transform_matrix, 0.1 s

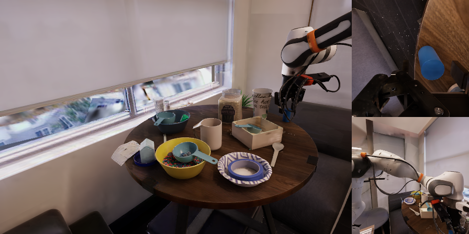R 544 -299 53, 1 -2 -100, 48 88 -1, 60. Camera 292 620 400, 69 -62 -38, -69 -72 -8
matrix: -0.875 0.484 0.010 0.544 0.484 0.875 -0.021 -0.299 -0.019 -0.013 -1.000 0.053; gripper: 0.060

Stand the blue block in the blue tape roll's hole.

matrix: -0.879 0.476 0.031 0.542 0.476 0.879 -0.020 -0.297 -0.037 -0.003 -0.999 0.052
